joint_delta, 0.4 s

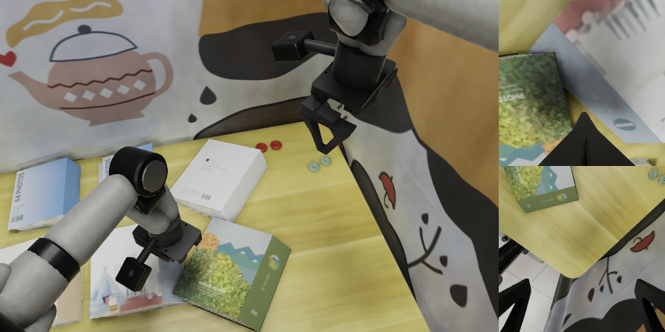R joints -117 36 -88 -82 69 82 -51, 404 -142 365, 0 3 -100, 67 -74 -3, 89. L joints -45 31 -48 -96 -111 -89 -16, 421 124 58, 1 0 -100, 67 74 0, 0. Camera 31 66 791, 61 -13 -78, -21 -98 0

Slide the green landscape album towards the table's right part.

L450499422532461557577500
